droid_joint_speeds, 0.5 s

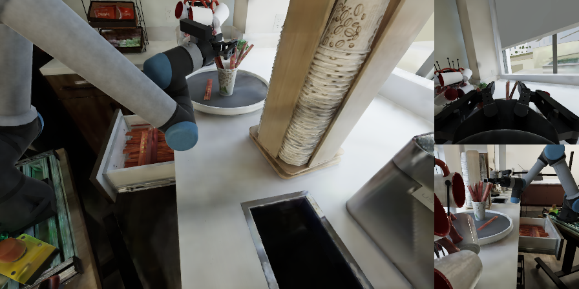R joints -207 -57 109 -239 -51 12, 710 -35 260, 97 21 10, 22 -97 -12, 53. Camera 271 -527 403, 47 56 -68, 78 -63 2

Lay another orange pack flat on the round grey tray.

[0.02, 0.02, -0.02, 0.02, -0.02, -0.01, 0.37]
